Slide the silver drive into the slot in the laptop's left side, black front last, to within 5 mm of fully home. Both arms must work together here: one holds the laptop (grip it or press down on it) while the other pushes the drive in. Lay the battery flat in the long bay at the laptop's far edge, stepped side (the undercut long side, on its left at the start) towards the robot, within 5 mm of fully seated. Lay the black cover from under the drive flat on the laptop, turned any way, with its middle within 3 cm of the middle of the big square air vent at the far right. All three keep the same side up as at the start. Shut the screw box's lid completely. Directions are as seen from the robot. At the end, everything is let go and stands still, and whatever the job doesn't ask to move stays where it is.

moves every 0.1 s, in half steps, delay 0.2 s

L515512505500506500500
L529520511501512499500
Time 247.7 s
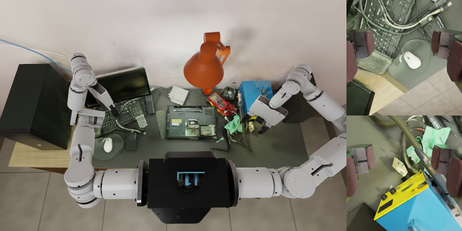C568 R618791348500600498423501563101e687698311 L400778366501600492574494433102e374736338

L559542516503522497500e490504495
L580558521503530497500e494508497
L579564520501532499500
L584564523502532496500
L587564523502530496500
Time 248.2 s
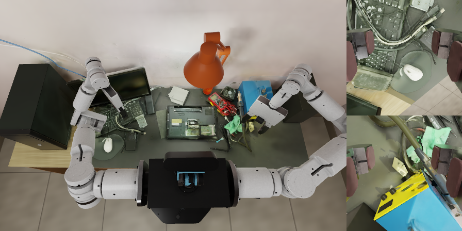C568 R618791348500600498423501563101e687698311 L415789369501600493560493420102e375739338

L586564521500530497500
L565546516500524497500
L541528511501516499500
L518512508503508500500
L503500503
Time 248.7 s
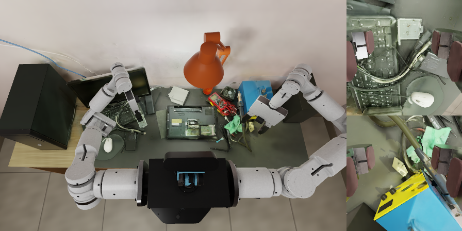C568 R618791348500600498423501563101e687698311 L436805375503600492537492408102e385745340

L499494501
L500494503
L500496503
L498496504
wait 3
L496506507500500500488
L494514514500500500488
L486526529500500500472
L482538542500500500475
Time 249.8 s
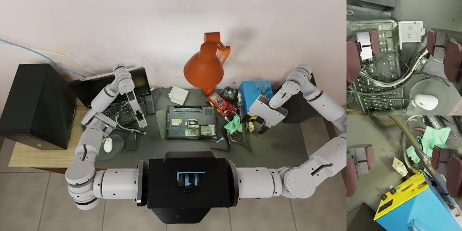C568 R618791348500600498423501563101e687698311 L437807376503600493535493407088e386745340

L480546538499498501471
L483550532499498501474
L492552515500500500486
L499552499500500500491
L506534478
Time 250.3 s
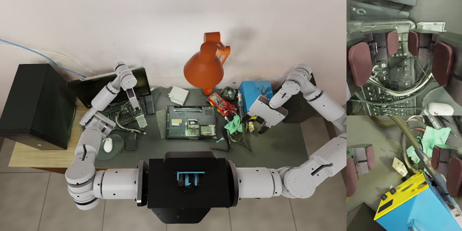C568 R618791348500600498423501563101e687698311 L433818385503600493536493407021e384746338

L513516461
L517510460
L515512461
L515514464
L514514465
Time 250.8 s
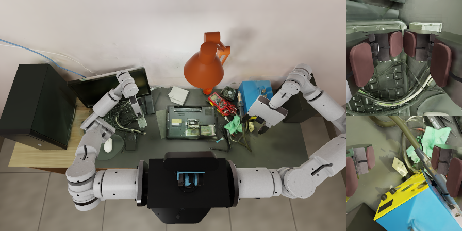C568 R618791348500600498423501563101e687698311 L436824379503600494536493407016e383753335

L512518469
L512524472
L509524478
L506520483
L503514489
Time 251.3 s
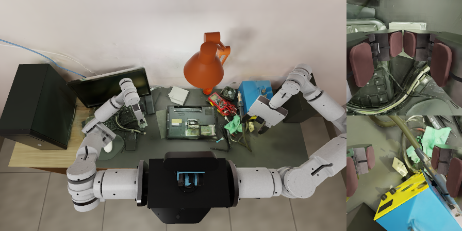C568 R618791348500600498423501563101e687698311 L439829370503600493536493407016e383759331

L502510493
L500506497
hold
hold
hold
